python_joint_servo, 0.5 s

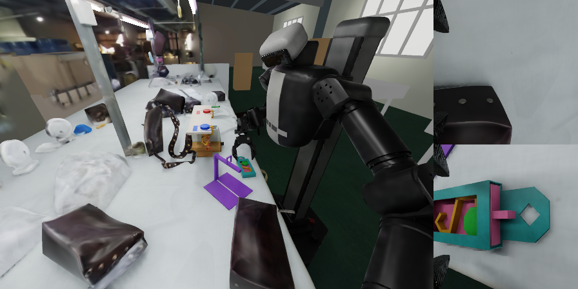R joints 36 -31 14 -143 -135 -32 -74, 165 -112 42, 2 50 -87, -100 4 0, 92. L joints -16 62 -3 -51 14 34 -87, 361 574 89, 26 -59 -77, -42 -78 46, 92. Camera 482 658 662, -15 -84 -52, -98 18 -1
right.servo_j([0.633, -0.536, 0.252, -2.498, -2.353, -0.557, -1.291])
right.gripper.move(0.092)
left.servo_j([-0.275, 1.091, -0.052, -0.894, 0.238, 0.587, -1.524])
left.gripper.move(0.092)

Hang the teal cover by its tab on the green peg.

right.servo_j([0.629, -0.531, 0.259, -2.458, -2.361, -0.533, -1.257])
